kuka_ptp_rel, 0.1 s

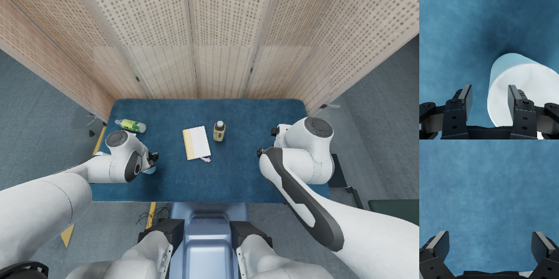R joints 11 -16 -17 -149 -7 133 -39, 419 -292 216, 0 0 -100, -12 -99 0, 80. L joints 6 -1 2 -154 6 152 109, 405 313 103, -2 4 -100, -48 87 5, 36. Camera 239 -21 870, 38 2 -93, 4 -100 0

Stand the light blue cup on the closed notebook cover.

L: PTP_REL {A1 -0.01, A2 -0.02, A3 0.02, A4 0.03, A5 -0.10, A6 -0.11, A7 0.12}
L: GRIP(35.9)
